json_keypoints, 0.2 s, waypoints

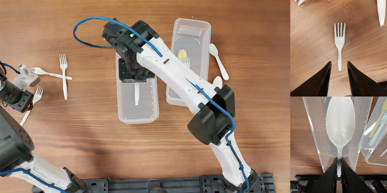R 332 49 148, -1 -1 -100, 2 -100 1, 8. L 287 434 49, -2 0 -100, -44 -90 1, 38. Camera 39 55 899, 30 -4 -95, -4 -100 3
{"right": {"points": [332.9, 50.5, 267.9, 331.6, 63.3, 147.7, 332.1, 34.8, 148.1]}, "left": {"points": [290.3, 434.5, 169.4, 274.7, 407.8, 49.8, 300.2, 460.0, 49.0]}}

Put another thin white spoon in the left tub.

{"right": {"points": [331.6, 49.8, 264.4, 330.8, 58.7, 144.3, 331.1, 38.7, 144.5]}, "left": {"points": [289.7, 434.0, 168.6, 274.3, 407.0, 49.0, 300.0, 459.5, 48.2]}}
